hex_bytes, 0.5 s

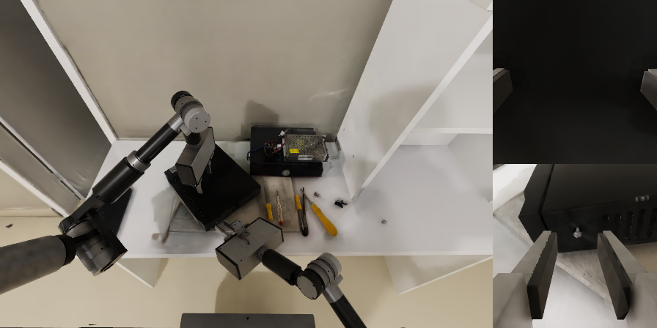R -71 635 286, -66 44 62, 74 19 65, 22. L -136 607 429, 2 100 -1, 25 0 97, 71. Base. Camera 684, 0 78 63, 100 0 0

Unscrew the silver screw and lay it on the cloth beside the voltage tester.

7C98128477E485F848BEA7E88018157FC80380D1EF800800800
